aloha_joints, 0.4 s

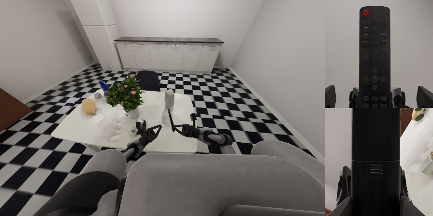R joints 34 24 6 -136 50 60 -54, 360 -9 174, 24 97 9, 52 -4 -85, 36. L joints 48 24 14 -134 69 40 -54, 361 81 176, 56 -75 35, -52 1 86, 64. Torso joints 640. Base. Camera 63 59 637, 70 1 -71, 2 -100 0
[0.838, 0.416, 0.239, -2.333, 1.198, 0.694, -0.943, 0.71, 0.590, 0.413, 0.109, -2.376, 0.877, 1.045, -0.938, 0.40, 0.640, 0.000, 0.000, 0.000]

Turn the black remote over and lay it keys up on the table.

[0.838, 0.437, 0.225, -2.331, 1.224, 0.668, -0.940, 0.72, 0.593, 0.427, 0.108, -2.379, 0.896, 1.038, -0.939, 0.33, 0.640, 0.000, 0.000, 0.000]
